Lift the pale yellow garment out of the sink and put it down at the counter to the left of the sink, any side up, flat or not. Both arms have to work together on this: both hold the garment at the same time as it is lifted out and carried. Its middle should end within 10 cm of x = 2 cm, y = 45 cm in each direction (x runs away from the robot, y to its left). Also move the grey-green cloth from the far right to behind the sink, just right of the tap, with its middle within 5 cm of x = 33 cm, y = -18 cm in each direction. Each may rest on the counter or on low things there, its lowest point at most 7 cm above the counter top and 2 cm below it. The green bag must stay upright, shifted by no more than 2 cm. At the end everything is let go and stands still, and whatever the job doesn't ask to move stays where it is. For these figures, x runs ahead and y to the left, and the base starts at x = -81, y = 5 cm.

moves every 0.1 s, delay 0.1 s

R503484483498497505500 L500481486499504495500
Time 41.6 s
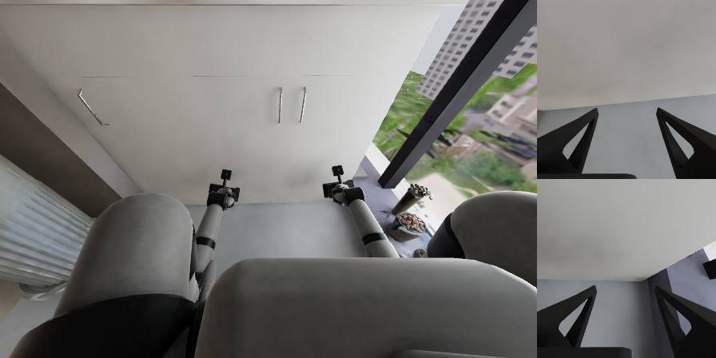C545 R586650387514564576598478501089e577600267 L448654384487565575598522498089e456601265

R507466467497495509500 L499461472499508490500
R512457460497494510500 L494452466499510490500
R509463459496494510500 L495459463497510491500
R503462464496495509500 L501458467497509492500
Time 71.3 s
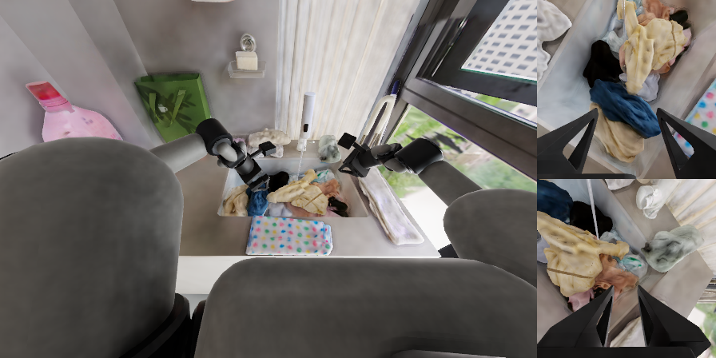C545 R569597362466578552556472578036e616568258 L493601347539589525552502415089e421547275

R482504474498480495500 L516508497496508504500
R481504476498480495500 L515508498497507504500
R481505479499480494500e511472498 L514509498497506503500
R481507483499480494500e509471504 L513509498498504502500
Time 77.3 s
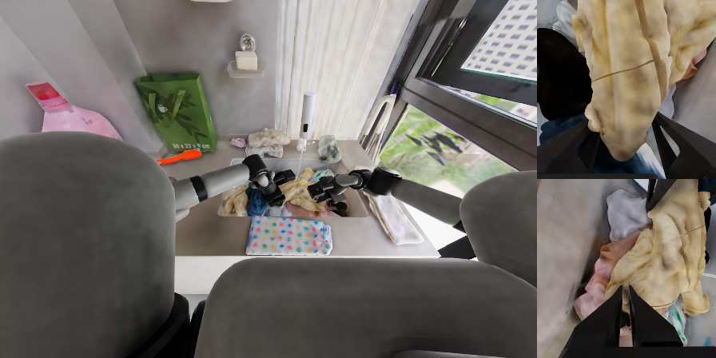C545 R547625343463592511466475591010e617558264 L509633351533593518543502410069e438560287

L501501496
L501501496
L501501496
L502501496
L502501496
L501501496
L501501496
R501487500 L501487496
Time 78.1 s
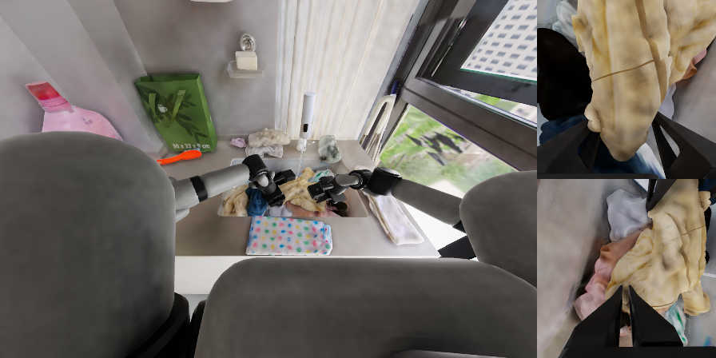C545 R547625343463592511466475591009e617558264 L509633351533592518543502410069e438560287

R501473500 L501473496
R501463501 L501463501
R500456507 L498457509503500501490
R496458503 L490456509504499502490
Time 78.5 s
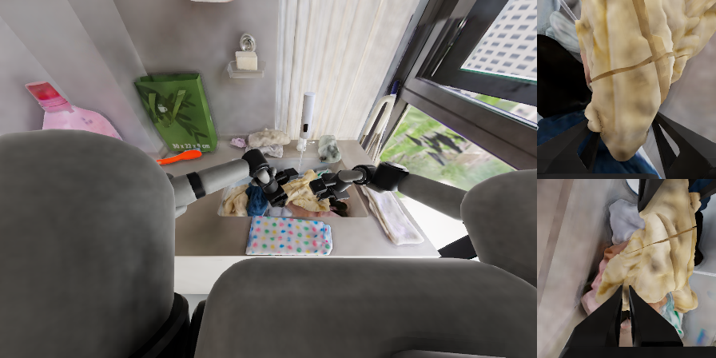C545 R548619342462592510467477592009e618554264 L511628346535593513542496409069e437558287

R493462497e504471505 L485456507504499502490
R487462494500498499492e502471506 L478457503504498502490
R482460493 L473458500504497502490
R480461492502498500492 L470459500505497502490
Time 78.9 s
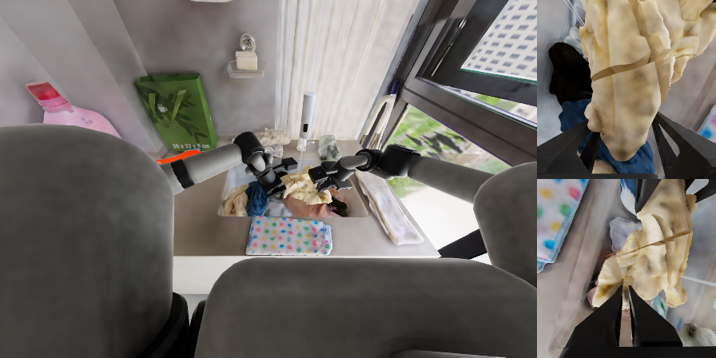C545 R543604340462592510466477591009e619544266 L507612344536592512542495410069e431551285

R480464491501497500492 L471462499505497503490
R486474493e498479506 L477470502504497503490
R491481496e498478505 L482476506505498503490e490474493
R496488500 L488484509505498502490e494479496
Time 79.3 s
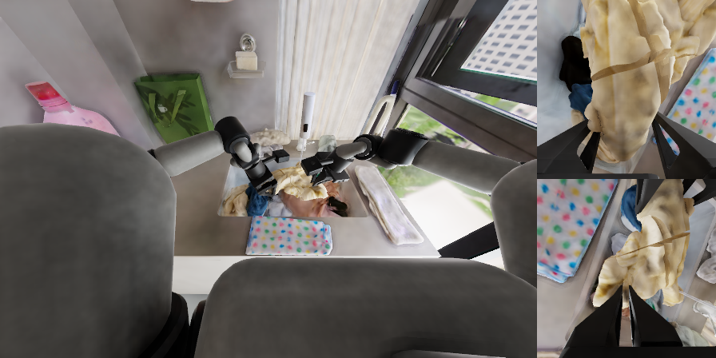C545 R536592336461592509463476590009e619539268 L500603339536593512544494411069e425545281

R500493503 L492485514507499502490
R501496502 L493490513505499502490
R501497501 L493490512505499502490
R501497501 L494490512505499502490
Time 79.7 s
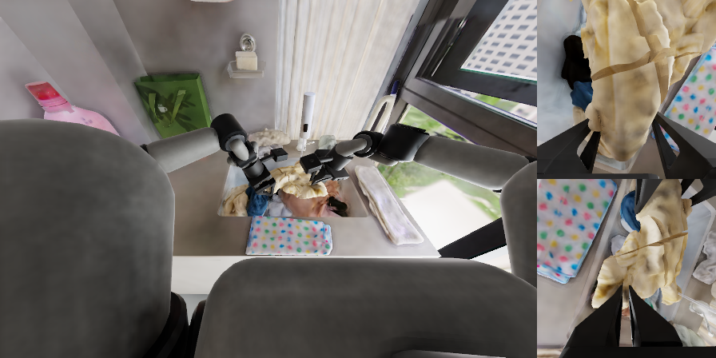C545 R535591336461592509463476590009e619537269 L499601339536593512544495410069e424541280

R501498501 L493490512505498502490
R501498501 L495492510504499502490
R501498500 L495494507503499502490
L497495505
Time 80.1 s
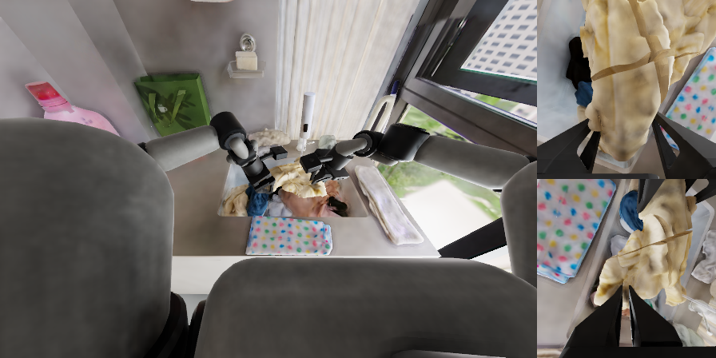C545 R535590337461592510464475590009e619537269 L498600340535593515545498410069e423540280

L498497503
L498498502
L499498502
L499499501
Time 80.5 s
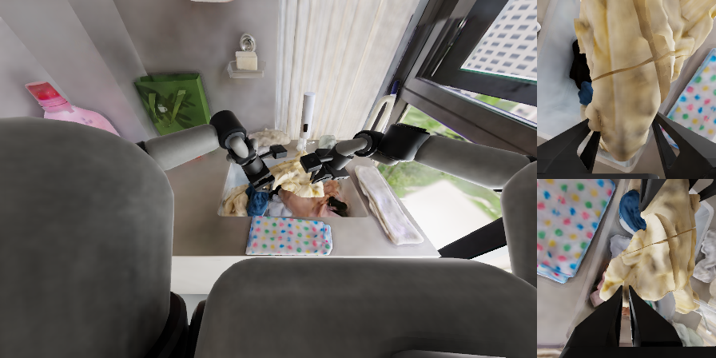C545 R535590337462592510464475590009e619537269 L498599341534593516545499411069e423540280

hold
hold
hold
R485499498 L485499498
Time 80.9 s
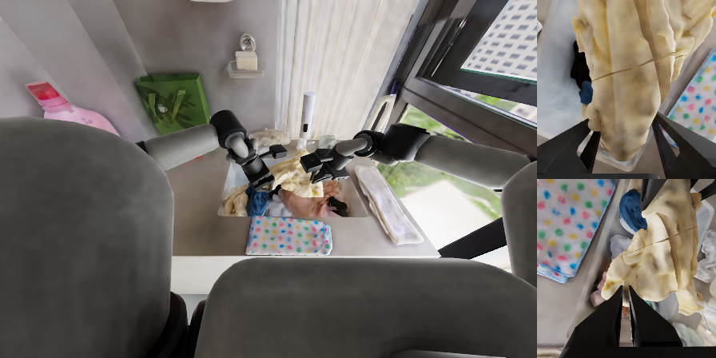C545 R535590337462592510464475590009e618537269 L497599341534593516545499411069e423539279

R470498496500498500492 L471498495500498500490
R461496496501497500492 L460499492
R472494498502497501492e488497518 L474501492
R472494499502497501492e487493518 L477501490498499499490
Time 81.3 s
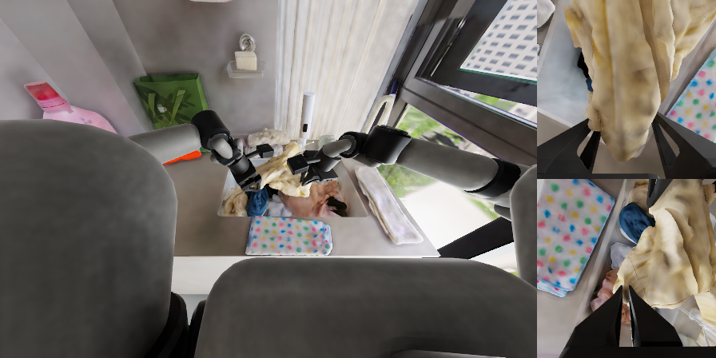C545 R525591334462592507462477590009e614542275 L485598341531593519548502412069e418534272

R468493503 L476500489498500497490
R459493502503498501492 L468500487498499498490
R471494502503498501492 L479502488e495478482
R473494501502498500492e483494519 L481502488497500498490e497478483
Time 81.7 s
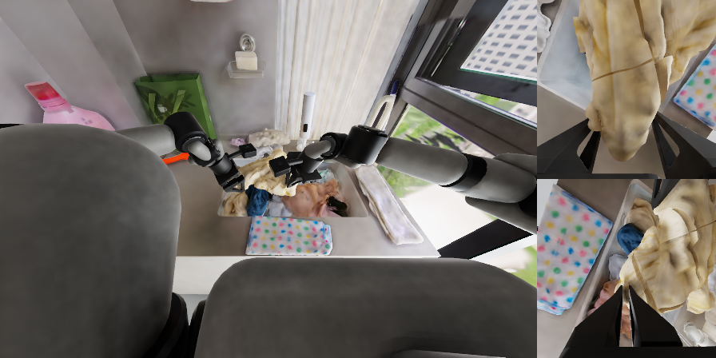C545 R514591332461592507460477589009e608542282 L473598339530593521551503414069e414526264

R468495500e478493522 L477500490498500497490
R459491502503498501492 L467499489498499498490
R469491502503497502492 L478502490497499499490
R470494501503497502492 L479503488497499498490
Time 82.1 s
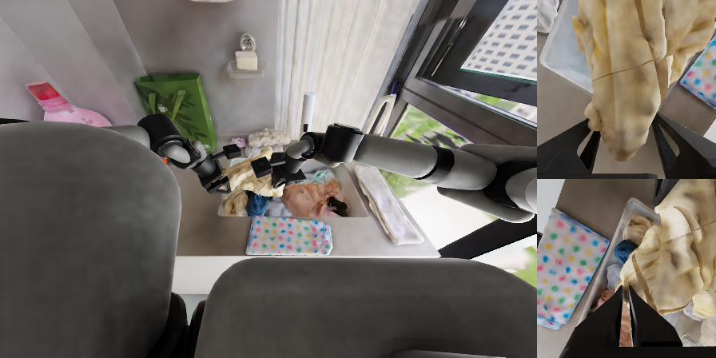C545 R503590331462593505458478588009e600542290 L462596337530593522552503415069e413517256

R466496500502498501492 L476503488497500497490
R458495498502498501492e467498522 L467503486497499498490
R469492500503498501492e477494516 L479504489497499498490
R470492500503498501492 L479504488497499498490
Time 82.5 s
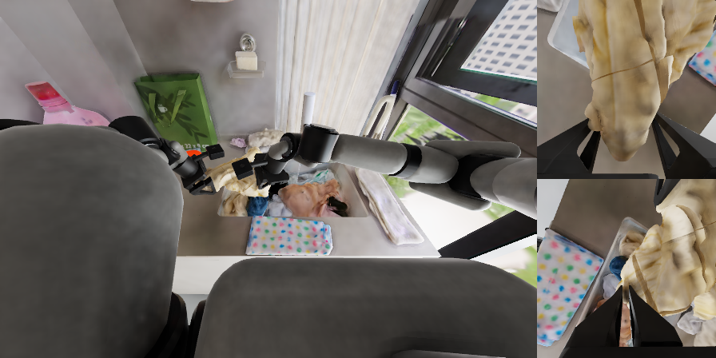C545 R491590330462592505456478587009e591543296 L450596335530593523554504416069e413511249

R465495498502498501492 L476503489498500497490
R458495496502497501492 L468504486497499498490
R469493498503497502492 L478505488497499498490
R469493499503498501492 L480503489497500498490
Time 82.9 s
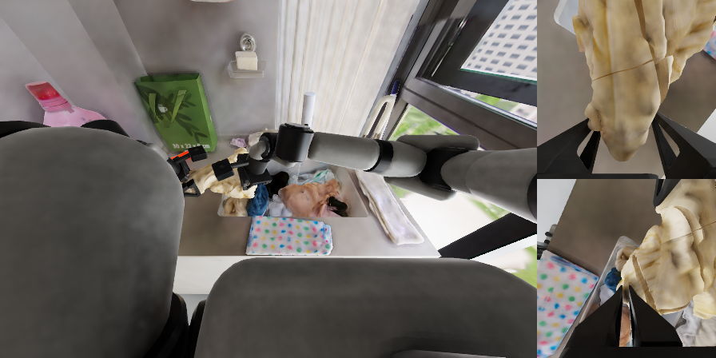C545 R480590328462592503454478586009e581544301 L438596333530593524555504417069e414507245

R465495499502498501492 L476502489498500497490
R457493497503497501492 L468503487497499498490
R469492498503498501492 L479504488497499498490
R470494498502498501492 L481505489497499498490
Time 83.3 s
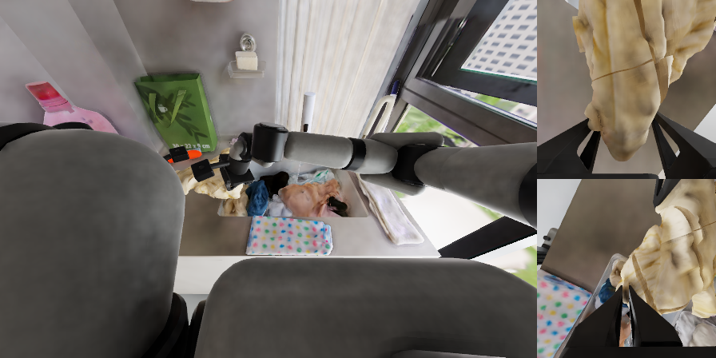C545 R469589327462592503453478586009e571544304 L428595331529592524556504418069e415504242

R466496498502498501492 L478504489498500497490
R458496496502497501492 L470504488498499497490
R470494496502497501492 L481505488497499498490
R472498497502498501492 L483508490497500497490
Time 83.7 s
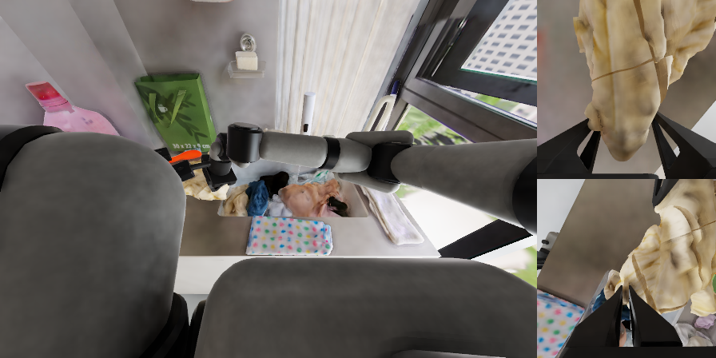C545 R458589326462592503452478585009e560544306 L417595329529592525558504419069e416503241

R468504498502498501492 L479512491498500497490
R468502498503498501492 L479513490498499497490
R473507500503498501492 L484518491497500497490
R476511501502498501492 L488520494498501497490
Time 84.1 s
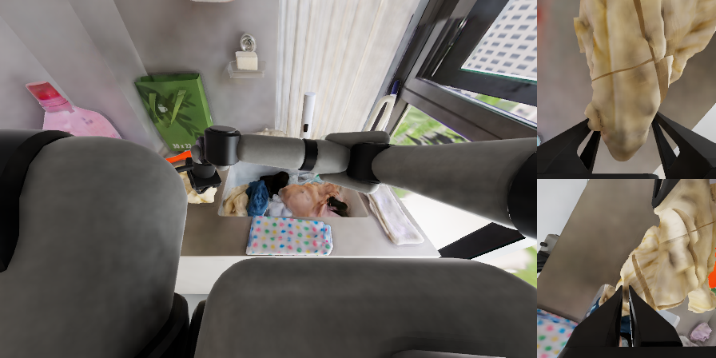C545 R448591324462593502450478584009e550545306 L406598326528593525561504421069e415503241

R481511502 L492520495498500498490
R484508502503499502492 L496518495498500497490
R486508504503499502492 L499516497499501497490
R488508504503499502492 L499516497
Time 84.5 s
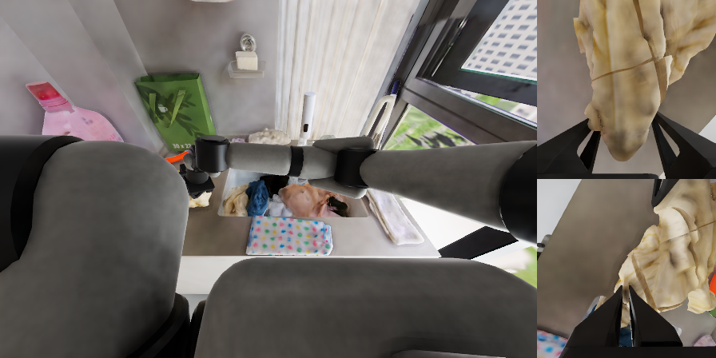C545 R441597324463593501448478583009e544547305 L400603325528593525561502421069e414507244

R490505503503500501492 L501515497
R492501504503500501492 L503510497
R493500503503500501492 L504509497
R493501503503500502492 L504510498
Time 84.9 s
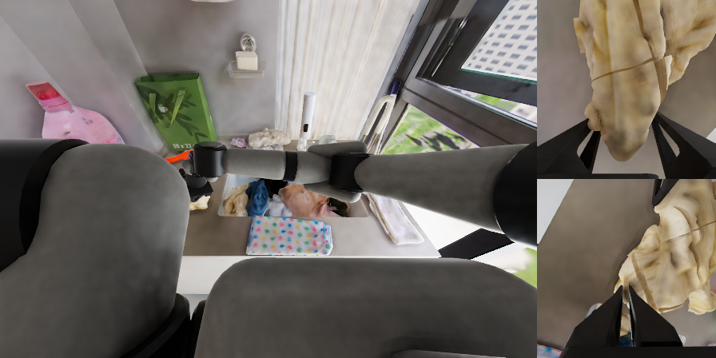C545 R439601324463593500448479583009e542549304 L398607325528593525561502421069e413509245

R493503503503499502492 L504512497
R494503503 L505511497
R496503502 L507510497498501498490
R497503502 L507509497498501498490
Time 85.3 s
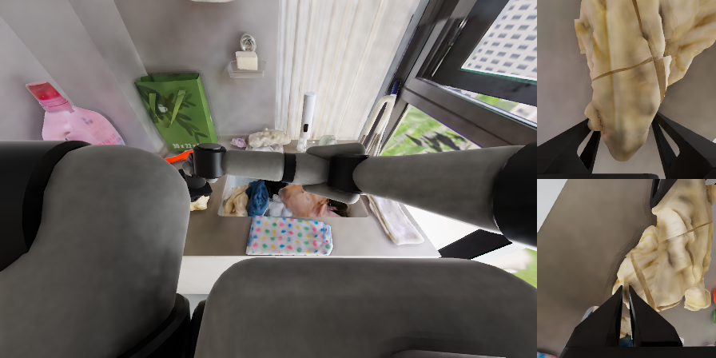C545 R438601325462592501448477582009e541550304 L397609325528593525562503421069e413510246

R497502501 L507508497498501497490
R497502500 L508507497499501497490
R497501500 L508506497499502497490
R497501500 L508504497499502497490
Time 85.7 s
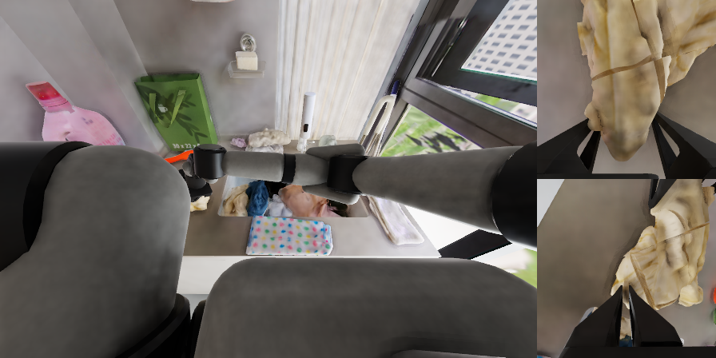C545 R438602325461592502448477582009e541550304 L397610325527593525562503422069e413511246

R498501500 L508505497499501497490
R498501500 L508505496499501497490
R498500500 L507503497
L506502498
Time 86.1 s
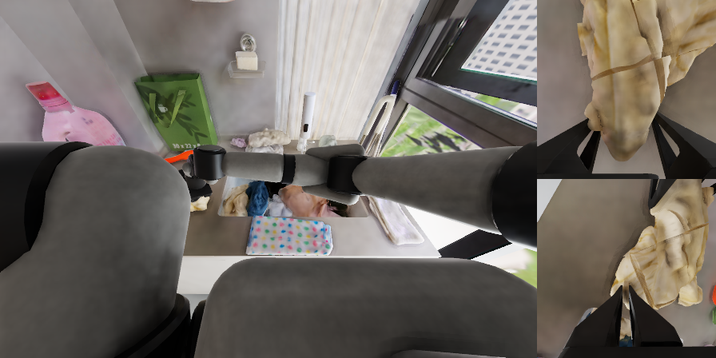C545 R438602325461592502448476582009e541550303 L397610325528593525562503422069e413511246

L506501498
L505501499
L505500500
R499498500 L504499500
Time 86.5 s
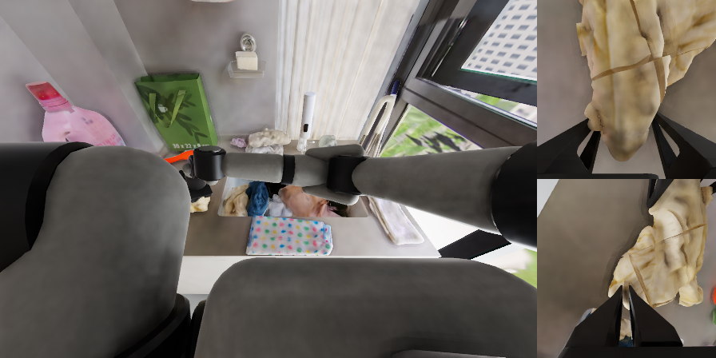C545 R438603326462592503448476582009e541550303 L397611325529593525562501422069e413511246

R498497500 L502499501
R498496500 L501498501
R499496498 L499498501
R499497498 L497498501
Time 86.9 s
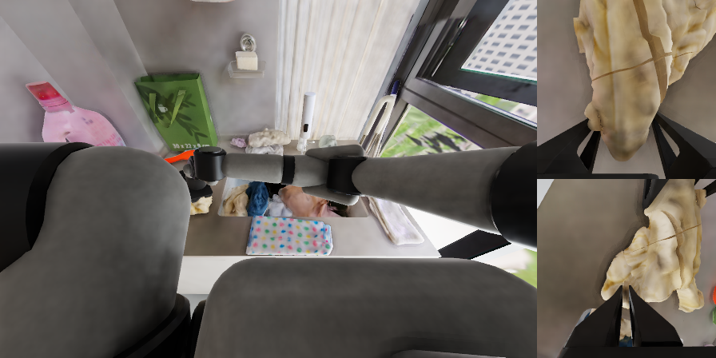C545 R438603326462592503448475582009e541550303 L399612324531592523561500421069e413512247

R499498499 L497498501
R499497499 L497498501
R499498499 L498498501
R500498499 L498498501
R500498499 L498498501
R500498499500500500528 L498498501500500501522
R500498499500501500528 L498498501500500501522
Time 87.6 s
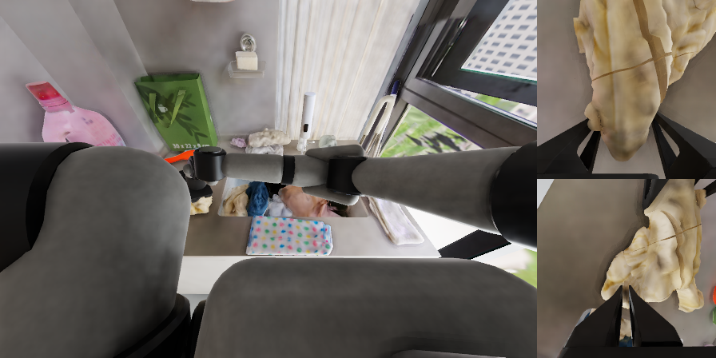C545 R438603326461592503448475582011e541550303 L399612324531592523561500421069e413512247

R500499500500501500522 L499498500500500501519
R502501502500501500505 L499501498
R502501502 L499501498
L498501498
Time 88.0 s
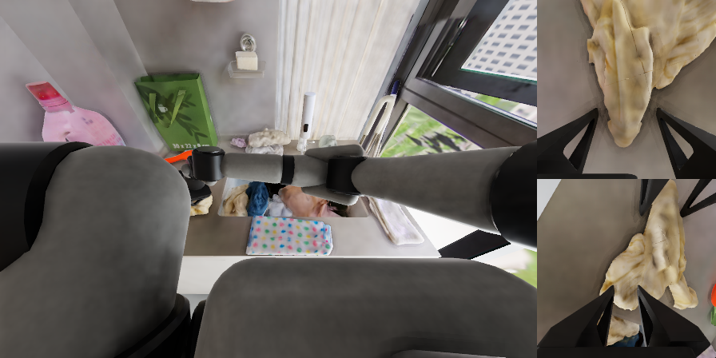C545 R437602325461592503448475581035e541550303 L399611325530592524561501420089e413512247

L498500498
R508486500 L497486498
R514471498 L495471496
R518463497 L494461496
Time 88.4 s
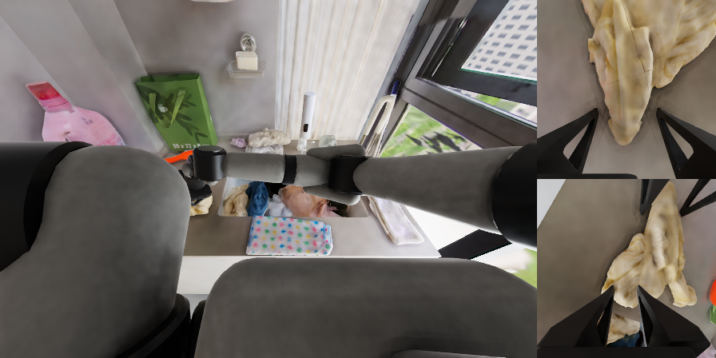C545 R439599325460592504448474582035e542549304 L399609325530592524561501420089e413510246

R519464497 L493459495
R520469496 L495463495
R519469497 L496464496
R515477497 L497473497
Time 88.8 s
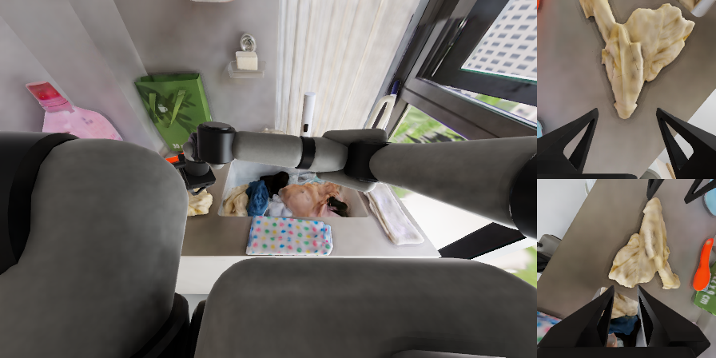C545 R445585323460591504449474582035e549543306 L396595323529593524561501421089e415503241

R510485498 L498481497
R506494498 L500491498
R504498498 L501495498
R502499499 L502496499
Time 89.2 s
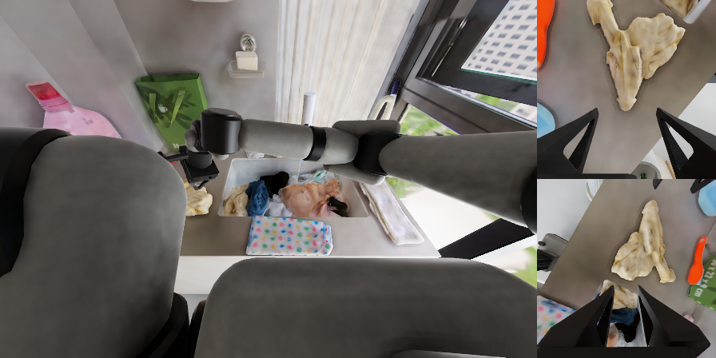C545 R448580323460592504449474582035e552540307 L395589323529593524561502421089e417500239

R502499499 L502497499
R501499498 L502497499
R501499498 L501497499
L501497499
L500498499
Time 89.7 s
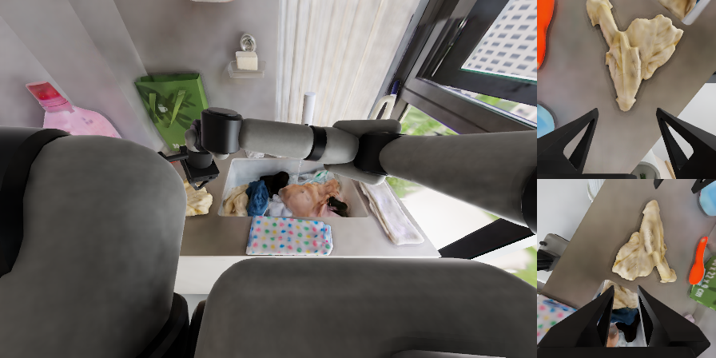C545 R448580323460592504448474582035e552540307 L395589322529593524561501421089e417500239

hold
hold
hold
hold
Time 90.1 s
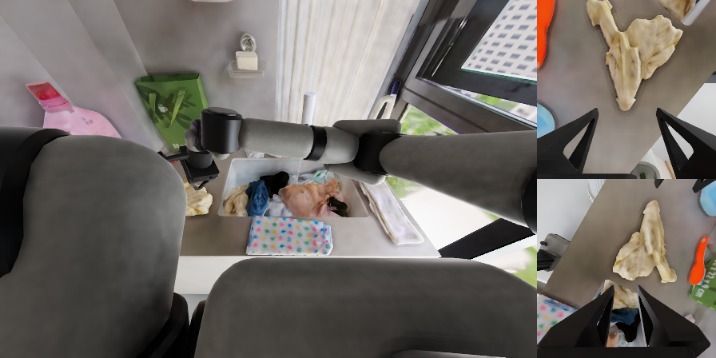C545 R448580323461592504448475582035e552540307 L395589322529593524561501421089e417500239

hold
hold
hold
hold
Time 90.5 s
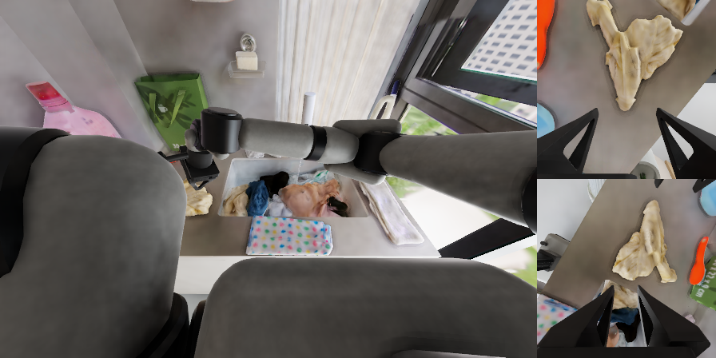C545 R448580323461592503448475582035e552540307 L395589322530593524561501421089e417500239

hold
hold
hold
hold
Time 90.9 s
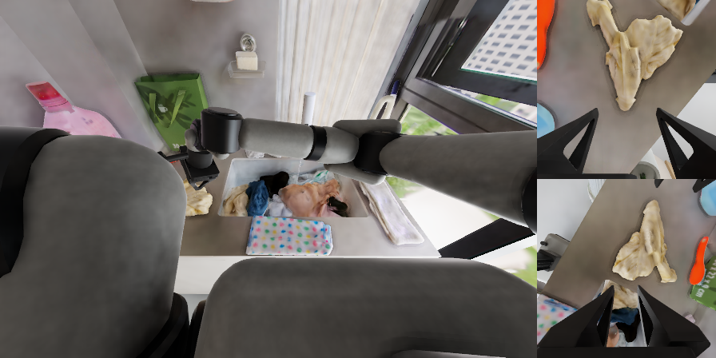C545 R448580323461592503448475582035e552540307 L395589322530593524561501421089e417500239

done
